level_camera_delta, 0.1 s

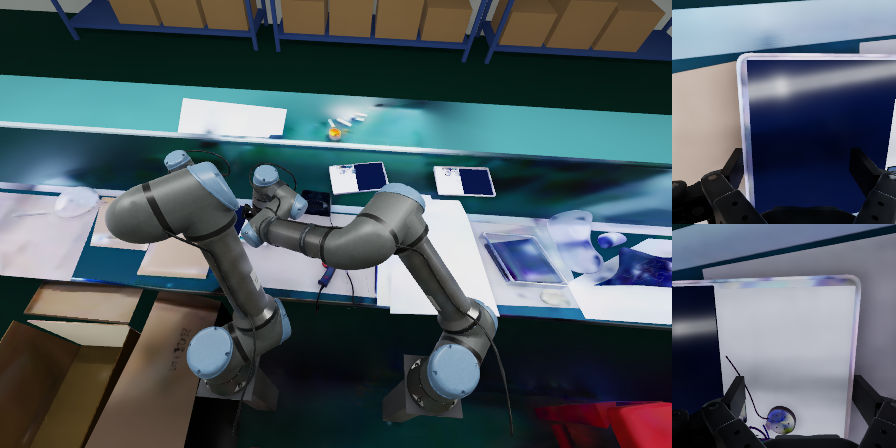R -270 1056 719, -21 98 4, 96 22 -18, 88. L -430 1051 754, 22 98 -4, 96 -22 -19, 87. Camera 1079, 2 82 57, 100 -2 0

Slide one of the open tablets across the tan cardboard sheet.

R486499496501503501500 L489503499500502500501
